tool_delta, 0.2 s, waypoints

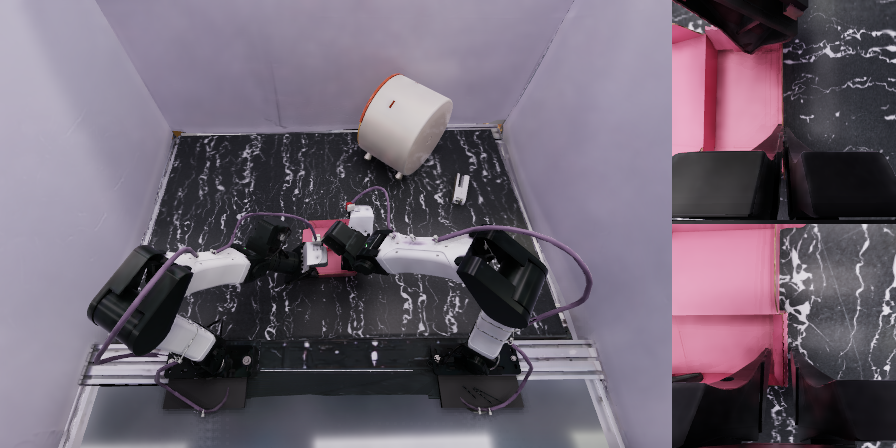R 45 823 382, -5 80 59, 100 3 5, 23. L -57 828 337, 81 58 6, 5 4 -100, 1. Camera 856, 0 86 51, 100 0 0

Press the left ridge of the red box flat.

R502502503498502499499 L500500500500500500499
